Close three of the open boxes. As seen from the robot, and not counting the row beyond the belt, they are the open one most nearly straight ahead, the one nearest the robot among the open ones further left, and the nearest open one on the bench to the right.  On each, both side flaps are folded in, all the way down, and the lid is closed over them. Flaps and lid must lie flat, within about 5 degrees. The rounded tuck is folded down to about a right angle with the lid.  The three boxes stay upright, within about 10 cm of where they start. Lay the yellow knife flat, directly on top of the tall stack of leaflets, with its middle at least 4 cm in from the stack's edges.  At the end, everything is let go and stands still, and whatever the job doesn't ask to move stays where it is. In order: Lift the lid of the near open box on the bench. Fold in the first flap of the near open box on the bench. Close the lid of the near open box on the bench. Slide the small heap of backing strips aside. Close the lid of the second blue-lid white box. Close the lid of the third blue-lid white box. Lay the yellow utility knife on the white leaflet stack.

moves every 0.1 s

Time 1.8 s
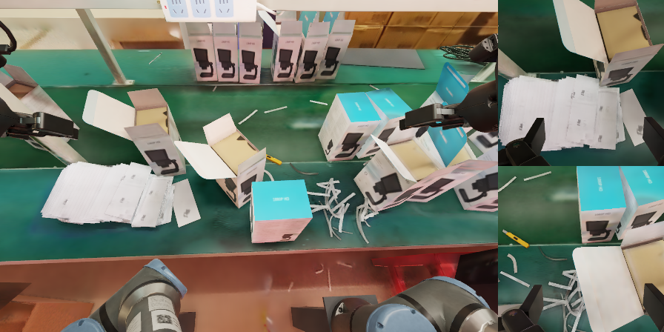C557 R594581333497586551600501504088 L405582325497588548600501504088

R499505498499499494495
R497509496499499488495
R495516493498498479487
R494520491497498474491
R493522491497497471484
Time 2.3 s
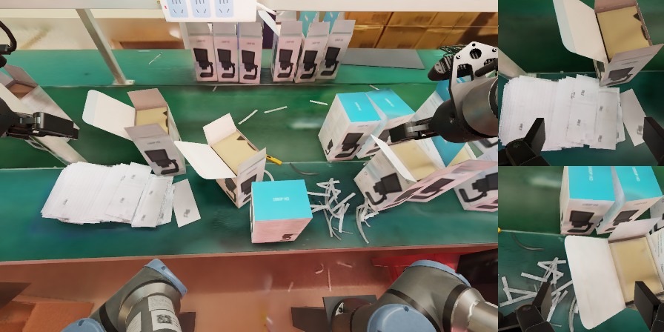C557 R592587331519585548596474507074 L405582325497588548600501504088

R493522491497497470491
R493522491497497471483
R493522490497498470491
R493522491497498471483
R492521491497497470491
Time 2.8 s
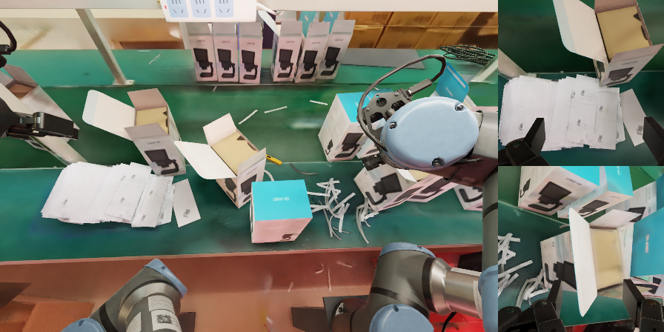C557 R589596326555570546574434513053 L405582325497588548600501504088

R493518493497497476487
R494514494498498480495
R498508497499500490500
R499503499500500495500
hold
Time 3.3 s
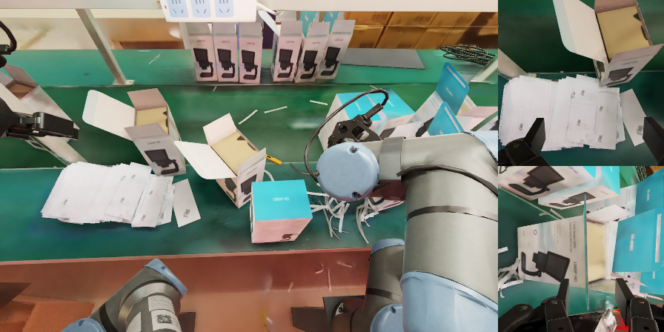C557 R587601324568558546558420516044 L405582325497588548600501504088

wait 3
R512512509
R524524518500499500500
R531530522
R527525519
R522519515500499499478
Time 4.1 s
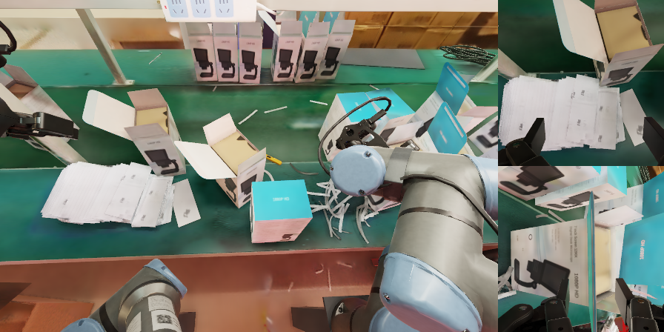C557 R597611332568557546557420516043 L405582325497588548600501504088

R519516513500499499478
R510509507500500500460
R504504503500500500472
R500500500500500500478
R500500500500500500493
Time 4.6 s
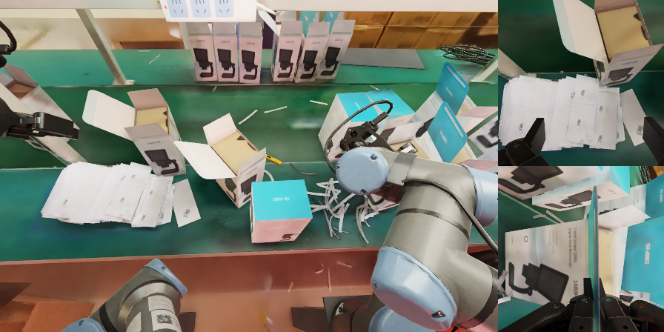C557 R601614334568557547557419516003 L405582325497588548600501504088

hold
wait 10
R498498503
R496496506500502500497
R493496513500504500497
R491497517500505500497
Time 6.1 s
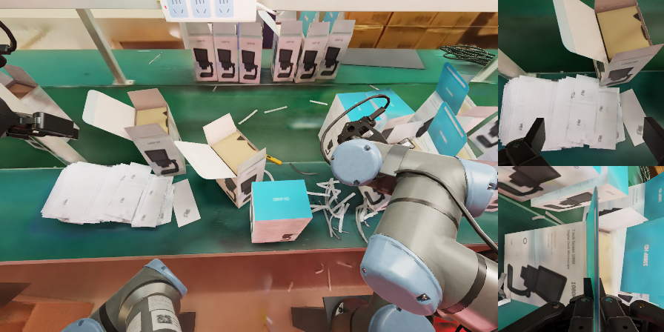C557 R599613337569557544557419515004 L405582325497588548600501504088

R492499520500505500497
R494500520500506500497
R496500521500506500497
R497500522500506500497
R498500521500506500497
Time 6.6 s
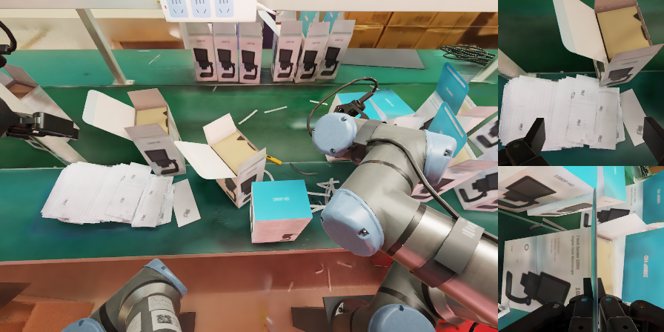C557 R597613346573557538559419509004 L405582325497588548600501504088

R498501521500506500496
R496501520500507500496
R495501520500508500495
R492501518500511500495
R490502517500513500495
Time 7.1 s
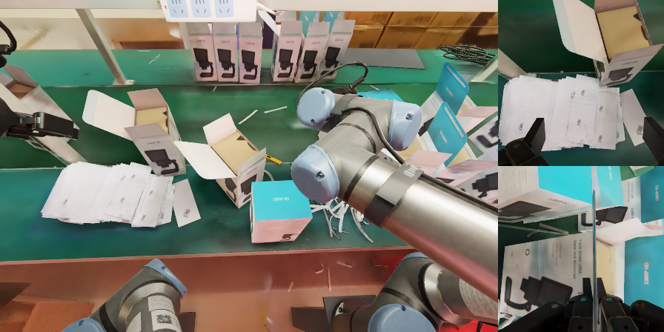C557 R594613356577557528559419501005 L405582325497588548600501504088

R489503512500512500495
R491505507499510500495
R495504502499505500496
R498503500
hold
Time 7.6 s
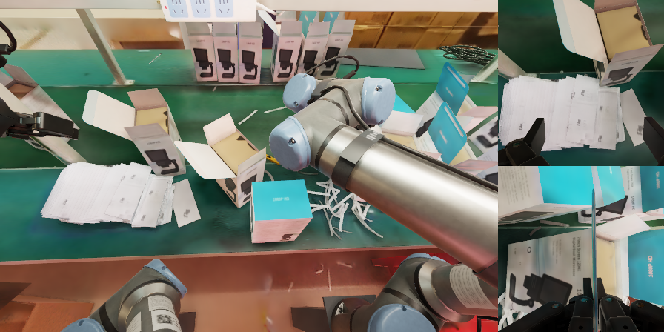C557 R591614358580557519559420495004 L405582325497588548600501504088

hold
R501501497500498500496
R501501494500497500496
R501501491500495499496
R501501489500494499495
R500502487501495499495
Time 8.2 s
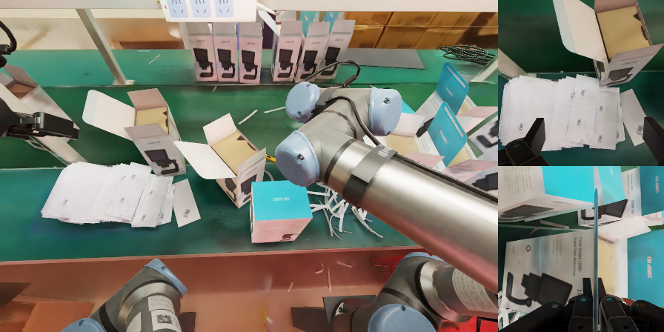C557 R592614355579556524559419498005 L405582325497588548600501504088

R499504487502496499495
R497505488503498499495
R497506488503499499495
R496505490503500499494
R497505492502500499493
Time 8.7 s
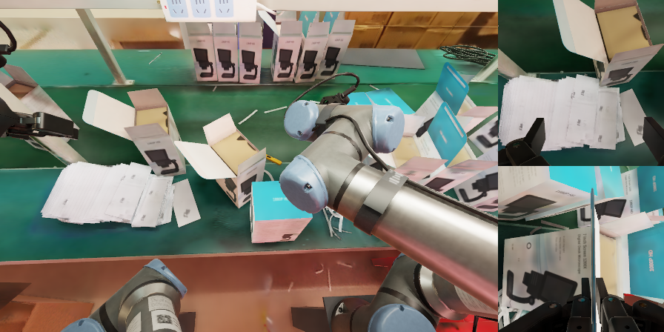C557 R591615351579554529557418496007 L405582325497588548600501504088

R498503495
R500502497
R500501498
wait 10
R503498499
R506495498500500499492
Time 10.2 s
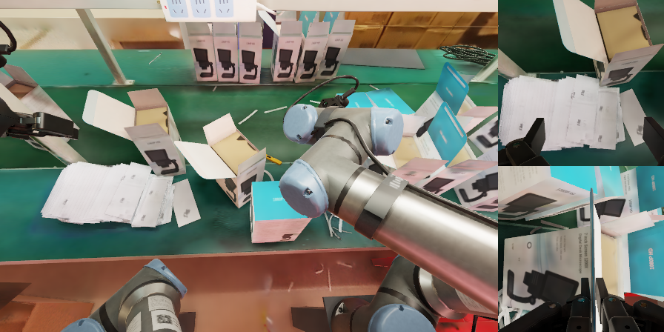C557 R591615350579553529557418495008 L405582325497588548600501504088

R509492498
R509490499
R509490499500500500494
R508490499500500499495
R505494499
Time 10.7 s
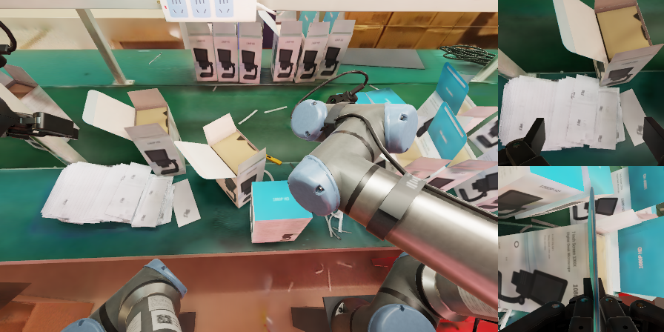C557 R595612349580552529556417495004 L405582325497588548600501504088

R502496500
hold
hold
R501499501501501500497
R502498502502503500497
R504498503503506500497
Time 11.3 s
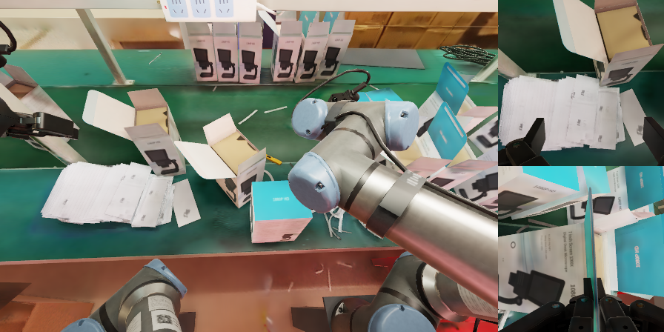C557 R595611350581552528556417493004 L405582325497588548600501504088

R504498503503508500496
R504499503503509500496
R504499503503509500497
R505499502502508500497
R504499502502507500497
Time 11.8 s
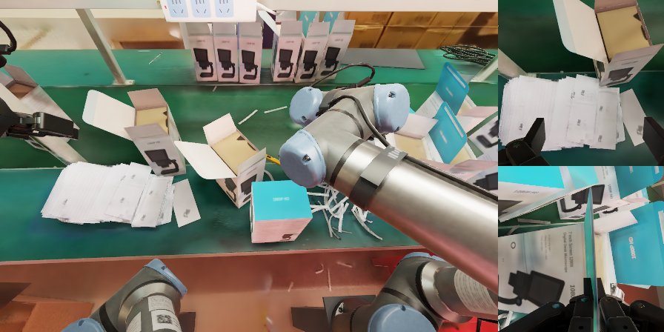C557 R597610351584551519554418482004 L405582325497588548600501504088

R503499501501505500497
R502500501501503500497
hold
hold
hold
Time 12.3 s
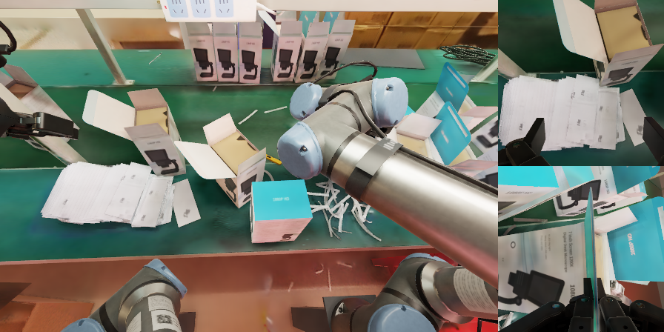C557 R598610351585551517553418479004 L405582325497588548600501504088

hold
R499501502
R499502504498499500497
R498503509496498500497
R498504512494498500497
R498504512495499500497
R499503510495499500497
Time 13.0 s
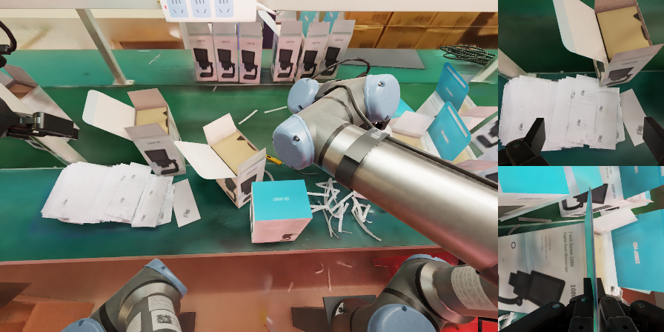C557 R597611355584552515554417485004 L405582325497588548600501504088

R501501505496497500497
R502499502497496500497
R504498499497494500497
R504498499497494500497
R504499497498494500497
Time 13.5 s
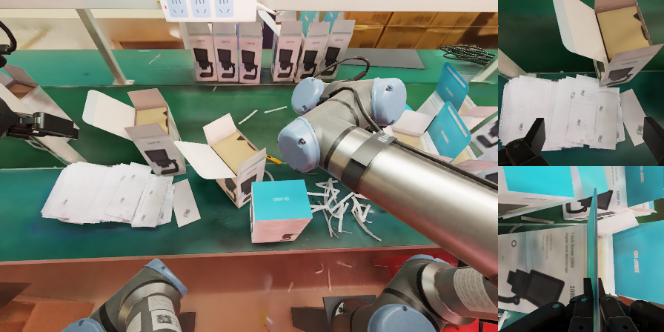C557 R599611356583553519554416493004 L405582325497588548600501504088

R503499496500495500497
R501500496500497500497
hold
hold
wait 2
R501499499499499500497
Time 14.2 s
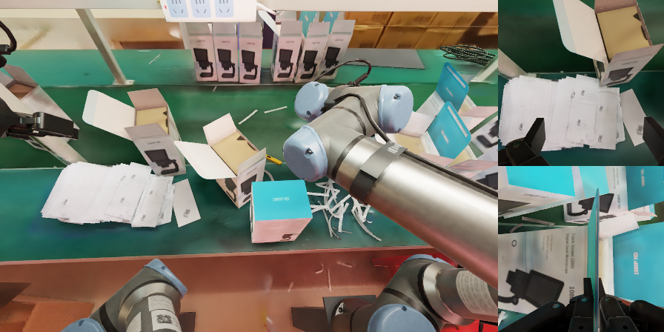C557 R599611355582553521555416495004 L405582325497588548600501504088

R501499499499497500497
R501499498499496500497
R501500498499495500497
R497502498499497500497
R493503498500498499497
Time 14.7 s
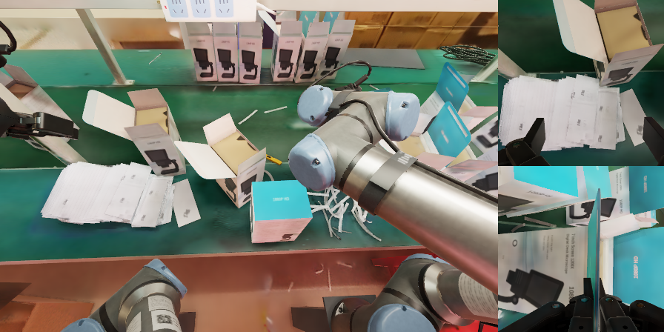C557 R599611354581553525555416500004 L405582325497588548600501504088

R487505498
R486506498502500499497
R486507498
R488506498
R491506499
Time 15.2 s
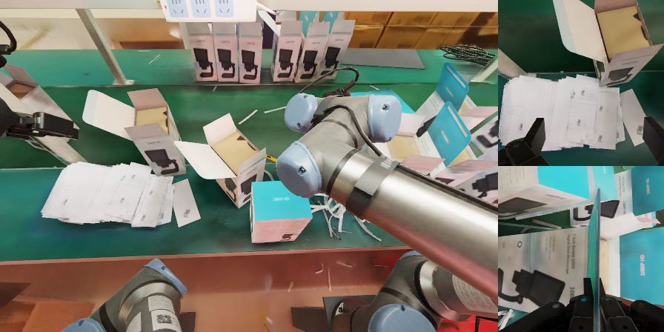C557 R593613354582552526554416498004 L405582325497588548600501504088

R493505500
R496503500
R498501500
hold
hold
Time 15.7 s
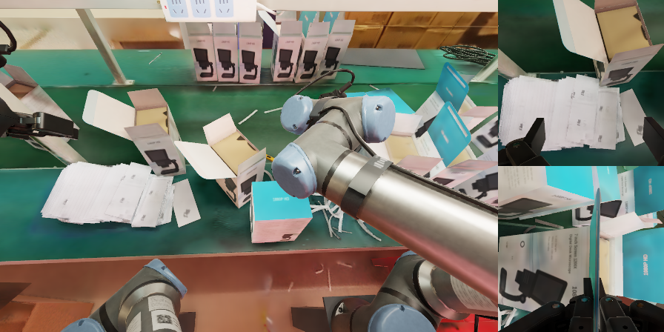C557 R591614354582552526554416498004 L405582325497588548600501504088

R500500500500500499527
R500500500500500499527
R500500500500500499527
R499500500500500500515
hold
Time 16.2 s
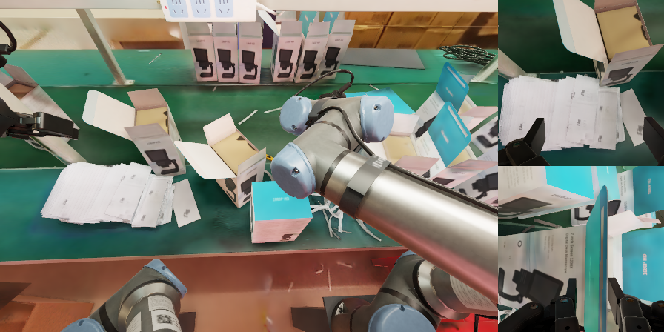C557 R591614354582551526553415498031 L405582325497588548600501504088

hold
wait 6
R487493498
R473485496
R461477491
R461475486
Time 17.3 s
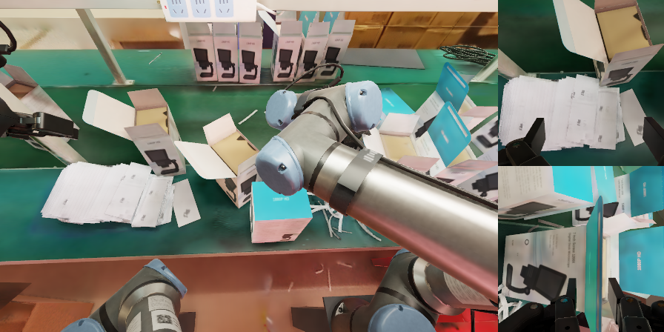C557 R582609351582551526553415498031 L405582325497588548600501504088

R477479479503502504492
R494484474506505507492
R511489465513511515476
R516491459517515520483
R521495458520518524478
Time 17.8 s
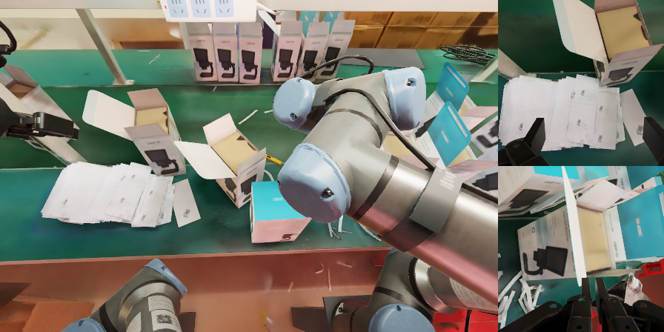C557 R581602337574562524567429477006 L405582325497588548600501504088

R522498461519517523493
R528503466518516522494
R532506468517515521500
R540512472516515520500
R544515473516515519500
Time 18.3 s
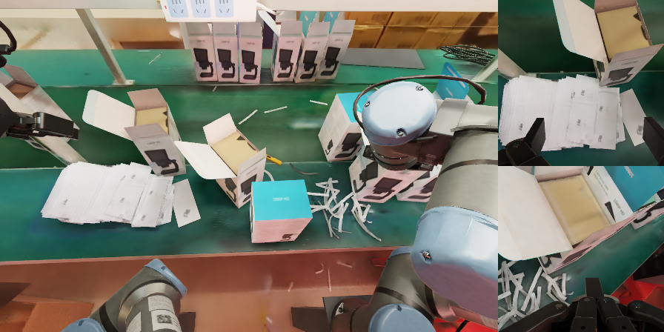C557 R595604322557578527575465443000 L405582325497588548600501504088

R552520475516515519500
R555522476517514520500
R549521482514512517500
R541519486511510513500
R522511493505505506500
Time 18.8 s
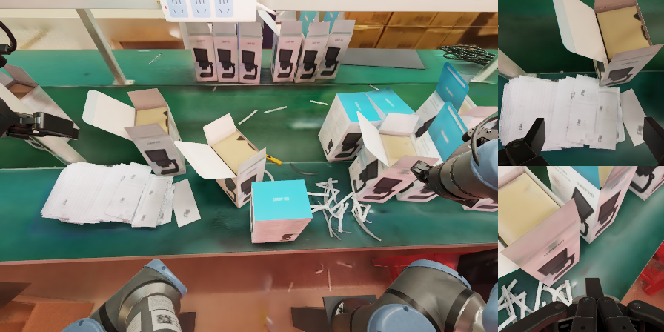C557 R616613314542584535567498425000 L405582325497588548600501504088

R510505497502502503500
hold
hold
hold
hold
R502506520
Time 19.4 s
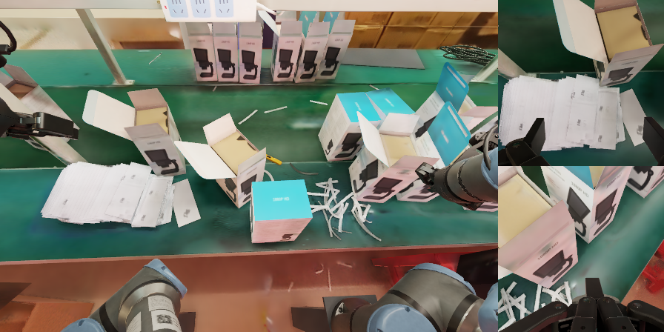C557 R617613314540584536566500425000 L405582325497588548600501504088

R504511540
R506509553
R505500552
R505497549
R505501547
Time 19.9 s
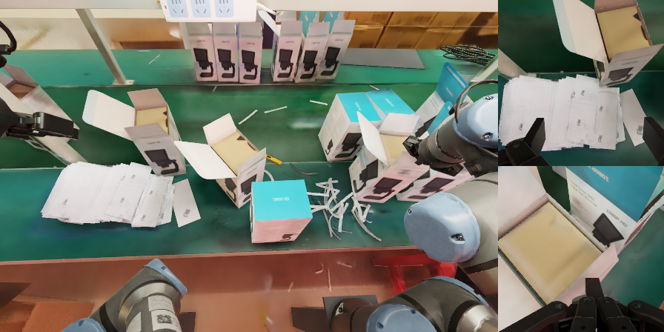C557 R619615336541584536566500425000 L405582325497588548600501504088

R505513538
R504522533
R503529521
R502529514
R501521504
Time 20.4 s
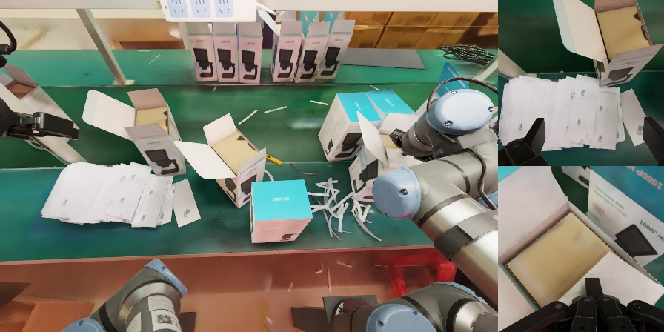C557 R621624348541584536566500425000 L405582325497588548600501504088

R500514501
R500510498
R500512498
R500513499
R500500500500500500500
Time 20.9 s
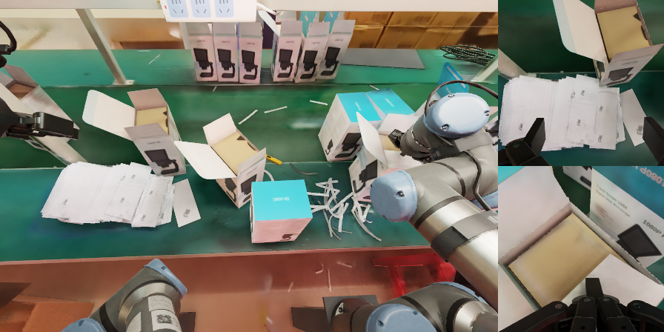C557 R621625349541583537566502425000 L405582325497588548600501504088

R500500500
hold
R500497499
hold
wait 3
R501490505
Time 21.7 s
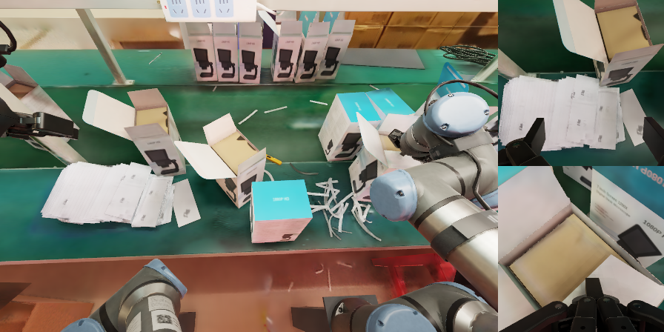C557 R621624349541583537566501425000 L405582325497588548600501504088

R503479510498500500500
R504466523
R504462531
R505464541
R507468544
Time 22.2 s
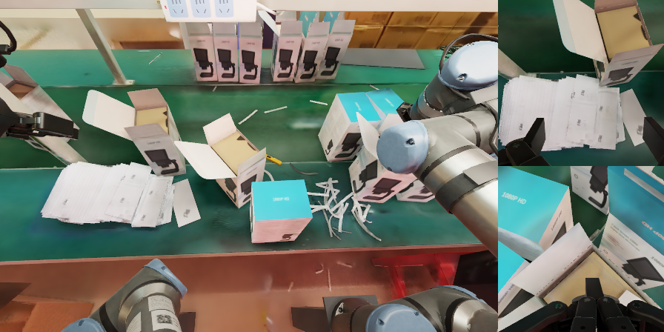C557 R623609362541584536566500425000 L405582325497588548600501504088

R508481548
R507490550
R505504547
R504510543
R502521525
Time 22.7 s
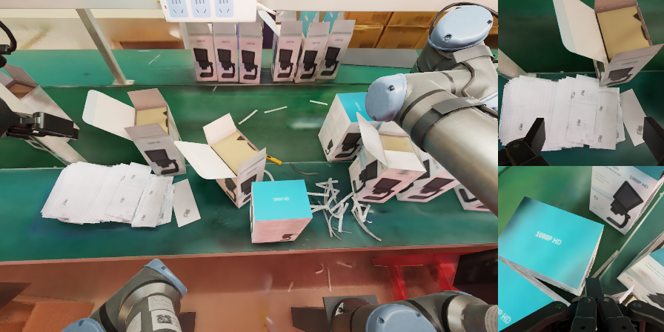C557 R625608382541584536566500425000 L405582325497588548600501504088

R501527512
R499519493
R499508485
R498497476
R498496473
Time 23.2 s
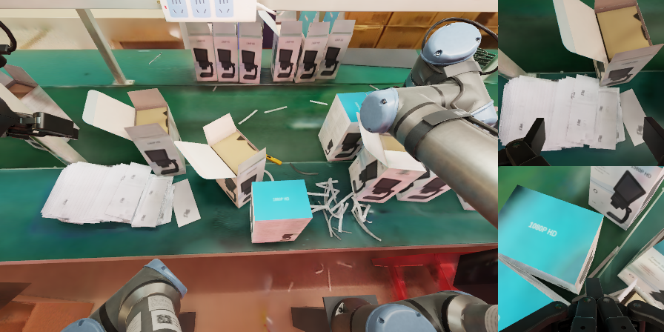C557 R625613378541584536566500425000 L405582325497588548600501504088

R495502465
R493510460
R493520462
R496524469
R498523476
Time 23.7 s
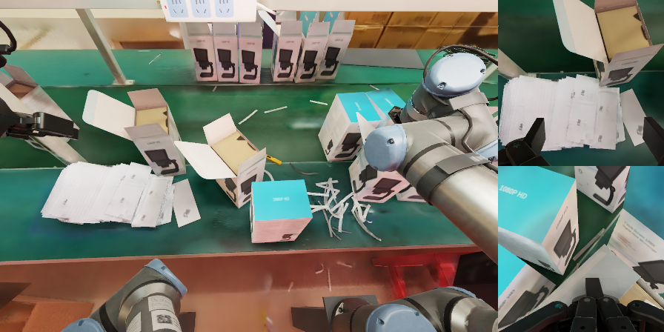C557 R622619363541584536566500425000 L405582325497588548600501504088

R498520479
R499513488
R499510495
R500506500
R500507499
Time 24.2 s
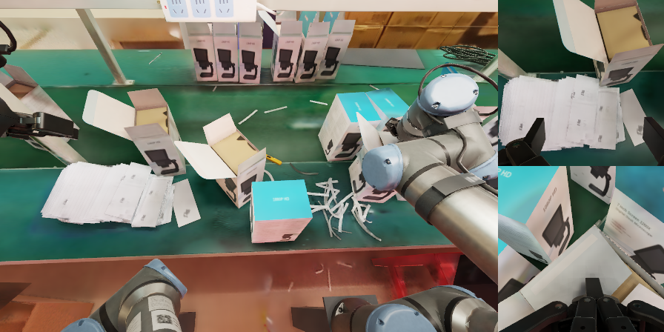C557 R622624359541584536566500425000 L405582325497588548600501504088

R500506499
R500505499
R500490497
R500474494
R498467469506503496540
